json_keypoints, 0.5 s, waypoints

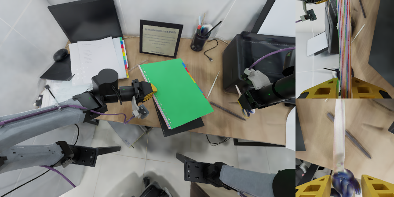R 285 -403 165, 5 4 -100, 36 -93 -2, 30. L 285 -42 191, 30 -91 -30, -18 26 -95, 9. Camera 96 -63 628, 34 9 -94, 12 -99 -5
{"right": {"points": [278.7, -407.5, 284.5, 275.6, -379.7, 165.1, 293.9, -426.5, 164.3]}, "left": {"points": [249.4, 67.1, 227.5, 282.2, -37.8, 177.1, 287.6, -45.4, 204.9]}}

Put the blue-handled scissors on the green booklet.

{"right": {"points": [278.6, -407.5, 284.5, 281.1, -393.8, 164.9, 288.4, -412.4, 164.5]}, "left": {"points": [251.6, 56.8, 241.0, 271.1, -57.5, 208.7, 272.9, -61.0, 228.3]}}
